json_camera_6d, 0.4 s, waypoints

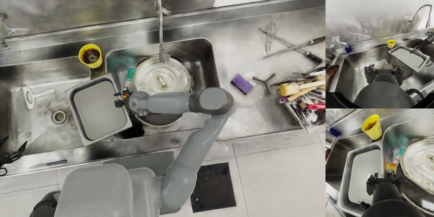R -238 -35 1303, -48 -2 88, 85 -27 46, 44. L -658 140 1079, 20 -65 73, 97 24 -5, 89. Camera 1292, 0 -21 -98
{"right": {"position": [-0.238, -0.035, 1.303], "rotation": [-0.226, -0.963, -0.144, 0.847, -0.267, 0.459], "gripper": 0.044}, "left": {"position": [-0.658, 0.140, 1.079], "rotation": [0.145, -0.722, -0.677, 0.969, 0.243, -0.051], "gripper": 0.089}}

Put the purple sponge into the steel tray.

{"right": {"position": [-0.202, -0.038, 1.256], "rotation": [-0.216, -0.962, -0.166, 0.848, -0.269, 0.457], "gripper": 0.044}, "left": {"position": [-0.658, 0.140, 1.079], "rotation": [0.145, -0.722, -0.677, 0.969, 0.243, -0.051], "gripper": 0.089}}
